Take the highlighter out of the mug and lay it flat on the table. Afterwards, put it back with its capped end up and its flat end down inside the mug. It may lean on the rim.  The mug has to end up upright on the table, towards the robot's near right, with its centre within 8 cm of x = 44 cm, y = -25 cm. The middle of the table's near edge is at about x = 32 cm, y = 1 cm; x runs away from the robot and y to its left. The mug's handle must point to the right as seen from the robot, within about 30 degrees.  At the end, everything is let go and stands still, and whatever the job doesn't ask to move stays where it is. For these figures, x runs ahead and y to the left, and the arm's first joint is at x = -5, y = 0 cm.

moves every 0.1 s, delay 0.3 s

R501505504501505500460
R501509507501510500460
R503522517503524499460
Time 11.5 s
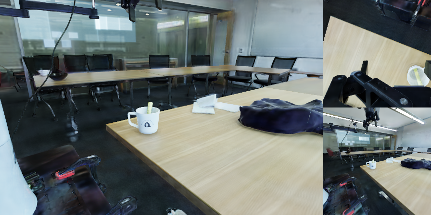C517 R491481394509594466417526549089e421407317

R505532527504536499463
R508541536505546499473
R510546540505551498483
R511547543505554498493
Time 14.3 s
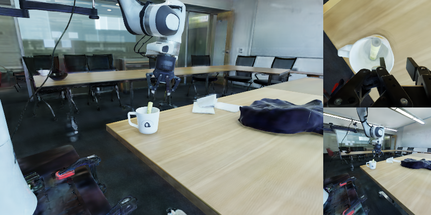C517 R500550436484599498598516511040e457421351

R499498498
R499497498
R499497498
R499498499
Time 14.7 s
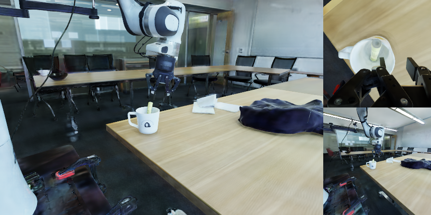C517 R499550436484599498598516510040e457421352

hold
hold
hold
hold
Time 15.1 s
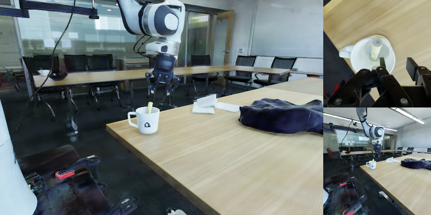C517 R499550436484599498598516510040e456421351

hold
R500503497
R500506494
R500516491
R500522489
R500521491
R500522495
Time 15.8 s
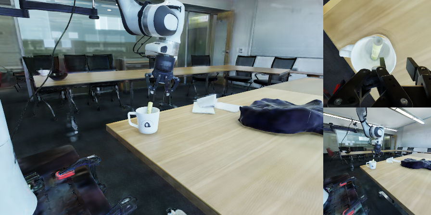C517 R499550435484599498598516510040e456420351

R501522499
R502521502
R503519503
R503518504
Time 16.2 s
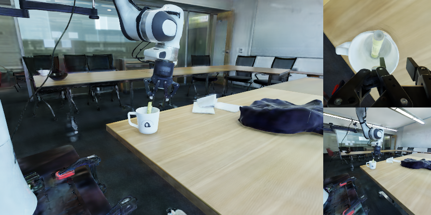C517 R498555431484599498598516508040e456421351

R503517504
R503516504
R503514504
R503513504
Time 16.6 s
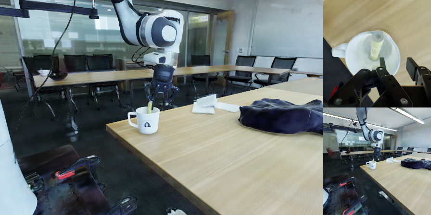C517 R498559431484599498598516508040e458422352

R503513504
R503511504
R503509504
R503508504500497500460
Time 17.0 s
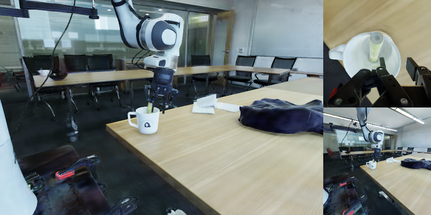C517 R498561431484599499598516508040e459423353

R504507504500497500460
R504506504500498500462
R504504503500498500472
R504502503500499500482
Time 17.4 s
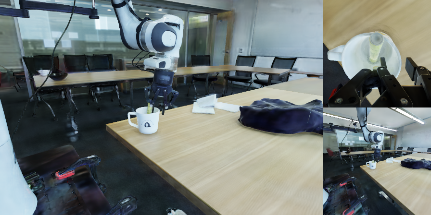C517 R498563431484599499598516508033e459423354

R502501502500499500492
R501501500499500500493
R501501499499500500493
hold
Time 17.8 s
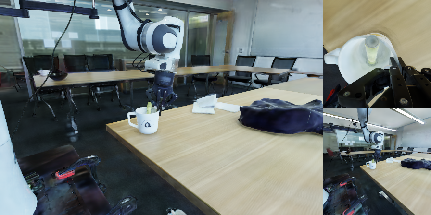C517 R499564432484599499598516509007e460424355

hold
hold
hold
hold
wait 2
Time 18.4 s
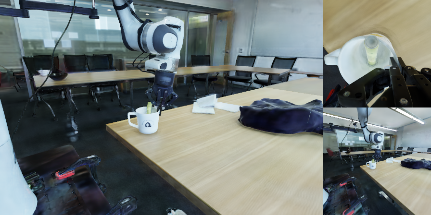C517 R499564432484599499598516510007e460425355

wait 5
R500495498
R500490498
R505479492500498500493
R510467486500497500493
R522464472500486501493
R532463459500476501493
R539469449500464501493
